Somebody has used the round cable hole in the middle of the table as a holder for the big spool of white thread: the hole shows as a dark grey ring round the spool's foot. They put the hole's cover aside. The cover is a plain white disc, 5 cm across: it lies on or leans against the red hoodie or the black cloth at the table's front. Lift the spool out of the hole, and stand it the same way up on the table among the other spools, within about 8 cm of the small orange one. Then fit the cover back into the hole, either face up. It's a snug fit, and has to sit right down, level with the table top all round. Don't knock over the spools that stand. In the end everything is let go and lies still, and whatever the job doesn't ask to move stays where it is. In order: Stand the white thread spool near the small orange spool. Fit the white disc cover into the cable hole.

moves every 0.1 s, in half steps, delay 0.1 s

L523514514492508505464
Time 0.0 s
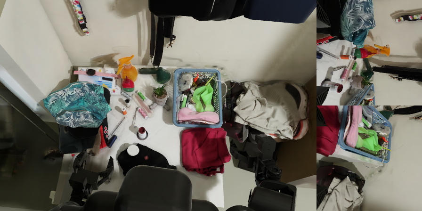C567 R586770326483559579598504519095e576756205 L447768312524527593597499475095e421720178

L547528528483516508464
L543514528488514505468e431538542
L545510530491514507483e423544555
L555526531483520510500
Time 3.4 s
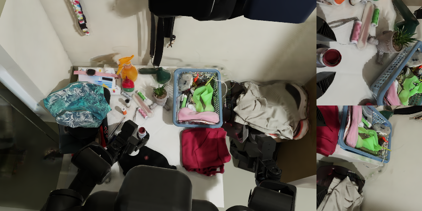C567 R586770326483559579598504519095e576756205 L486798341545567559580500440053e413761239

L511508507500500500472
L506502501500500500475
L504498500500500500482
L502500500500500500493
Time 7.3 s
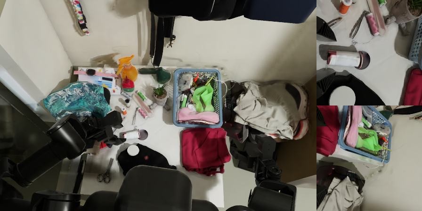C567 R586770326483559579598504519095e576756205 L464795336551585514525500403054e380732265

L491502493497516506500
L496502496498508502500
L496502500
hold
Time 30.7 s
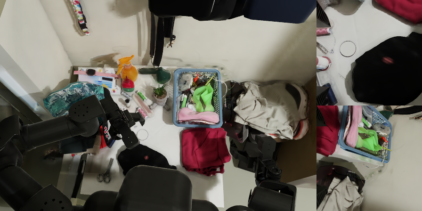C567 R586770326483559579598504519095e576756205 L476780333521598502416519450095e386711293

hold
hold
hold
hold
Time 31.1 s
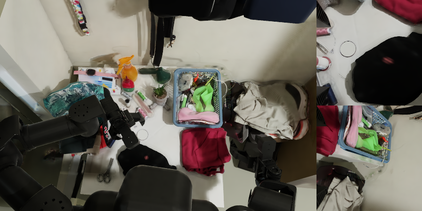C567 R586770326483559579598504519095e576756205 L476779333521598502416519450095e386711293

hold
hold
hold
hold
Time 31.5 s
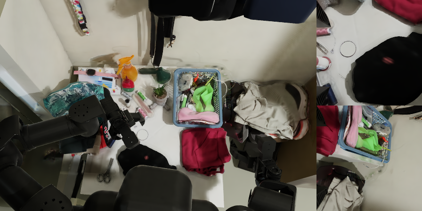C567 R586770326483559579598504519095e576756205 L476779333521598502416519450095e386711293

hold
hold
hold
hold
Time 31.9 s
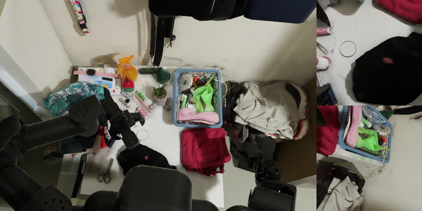C567 R586770326483559579598504519095e576756205 L476779333521598502416519450095e386711293

done
